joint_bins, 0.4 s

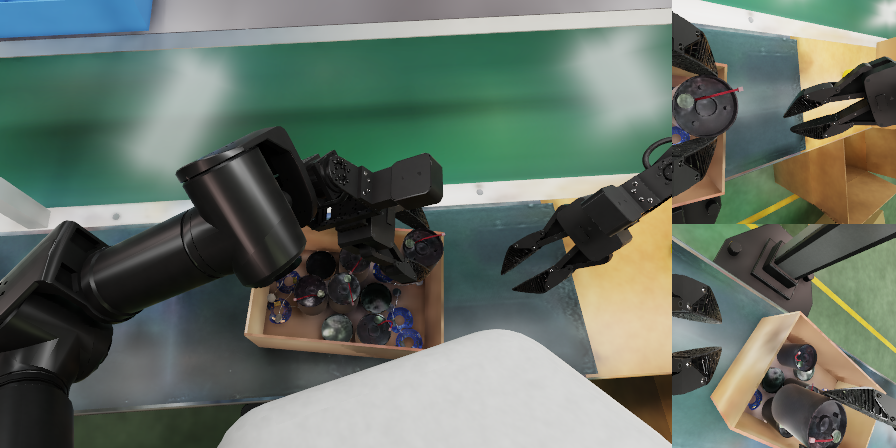R joints -40 -79 53 -109 -23 -6 79, 311 -254 195, -26 54 -80, 91 42 0, 23. L joints -57 26 -59 -121 27 70 -48, 352 -116 234, -9 -66 -74, -99 14 0, 59. Camera 148 28 861, 38 -2 -93, -7 -100 0

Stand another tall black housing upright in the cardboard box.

128 128 128 128 128 128 128 61 128 127 126 125 128 130 128 142
